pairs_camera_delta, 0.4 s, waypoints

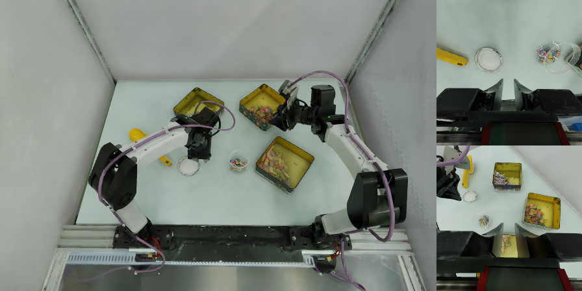R 195 -98 913, -73 -22 64, 57 -70 42, 28. L -61 48 958, 8 23 97, 99 5 -9, 25. Camera 951, -3 -51 -86

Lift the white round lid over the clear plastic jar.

R: position x=-1 y=-1 z=+0 rotation rx=+0.0 ry=+0.1 rz=+0.2 grip=+1 | L: position x=-20 y=+10 z=+22 rotation rx=+2.5 ry=+6.6 rz=+13.5 grip=+1
